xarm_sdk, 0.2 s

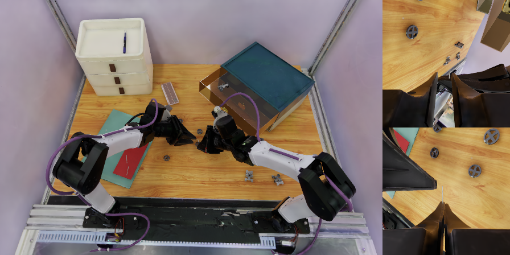R 258 -13 97, 47 63 -63, 29 -78 -56, 0. L 289 22 103, 29 -77 -57, 28 -50 82, 19. Camera -164 1 957, 51 2 -86, 3 -100 -1
right.set_servo_cartesian([257.9, -13.2, 97.0, -138.1, -32.7, -5.6])
right.set_gripper_position(3)
left.set_servo_cartesian([288.7, 21.8, 102.5, 125.0, 4.0, 23.5])
left.set_gripper_position(186)

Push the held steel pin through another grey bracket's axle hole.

right.set_servo_cartesian([258.3, -13.6, 97.5, -136.8, -34.4, -3.5])
right.set_gripper_position(0)
left.set_servo_cartesian([292.5, 26.3, 110.6, 123.6, 6.3, 16.7])
left.set_gripper_position(191)
